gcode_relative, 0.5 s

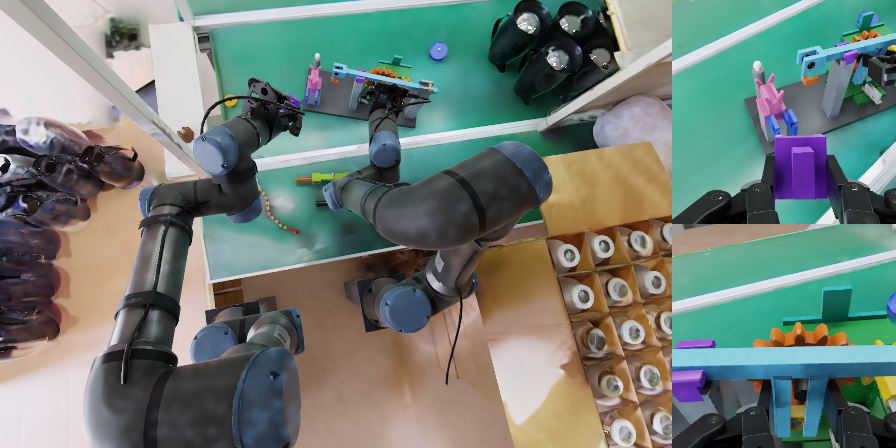R 642 -317 142, 84 -25 -49, -32 -95 -6, 37. L 548 -35 261, 58 -49 -65, -64 -76 0, 34. Camera 140 -14 994, 13 -11 -99, -18 -98 8

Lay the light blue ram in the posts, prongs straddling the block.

T1 G91 G1 X0.7 Y1.1 Z-5.4 A-2.1 B0.9 C-0.1 S0.0
T2 G91 G1 X0.0 Y0.0 Z0.0 A0.0 B0.0 C0.0 S0.0
